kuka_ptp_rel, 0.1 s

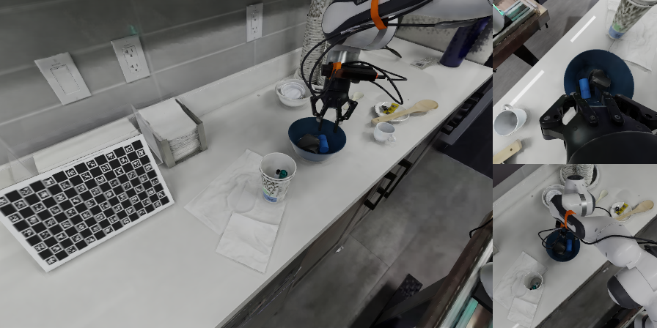R joints 15 33 -26 -95 33 98 28, 576 21 72, -32 39 -86, 76 64 1, 42. Camera 268 600 567, 52 -42 -74, -63 -78 0

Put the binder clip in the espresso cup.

PTP_REL {A1 -0.02, A2 -0.79, A3 -0.62, A4 0.24, A5 -0.29, A6 -0.57, A7 0.95}
GRIP(43.3)
